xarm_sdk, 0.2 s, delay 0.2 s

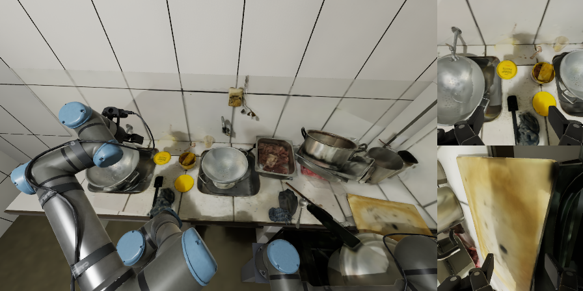R 102 -1083 48, 71 33 -63, -69 10 -72, 72. L 375 365 428, 49 0 -87, -1 -100 0, 88. Camera -121 -46 984, 67 2 -75, 4 -100 1
right.set_servo_cartesian([101.8, -1082.8, 48.4, -131.1, 17.3, -79.8])
right.set_gripper_position(695)
left.set_servo_cartesian([374.5, 365.2, 428.4, -179.8, -29.7, -0.5])
left.set_gripper_position(850)

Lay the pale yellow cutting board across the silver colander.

right.set_servo_cartesian([112.3, -1081.5, 28.6, -131.1, 17.6, -79.8])
right.set_gripper_position(691)
